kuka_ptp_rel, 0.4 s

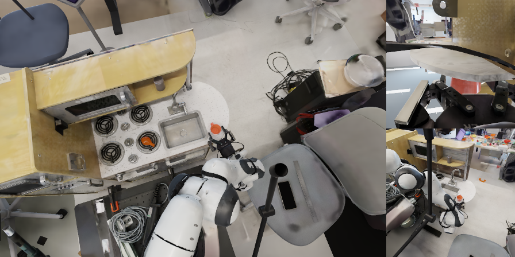R joints -38 94 -23 -75 137 79 -157, 525 -400 22, 98 19 0, -19 98 -1, 78. Camera 254 -196 1070, 28 -8 -96, -27 -96 0

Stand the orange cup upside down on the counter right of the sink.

PTP_REL {A1 -0.11, A2 -0.06, A3 0.12, A4 0.01, A5 -0.20, A6 0.09, A7 -0.06}
GRIP(78.0)
